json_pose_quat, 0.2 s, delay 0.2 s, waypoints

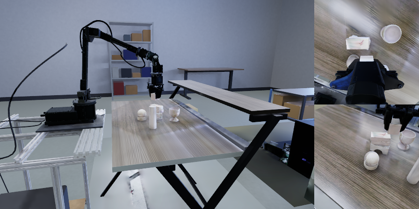R 307 -40 119, 1 0 -100, 50 -86 1, 28. Camera 111 -864 283, 24 94 -24, 97 -24 0
{"arm": {"position": [0.307, -0.040, 0.119], "rotation": [0.003, 0.965, 0.261, 0.005], "gripper": 0.028}}

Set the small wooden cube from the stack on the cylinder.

{"arm": {"position": [0.295, -0.075, 0.124], "rotation": [0.002, 0.973, 0.231, 0.005], "gripper": 0.000}}
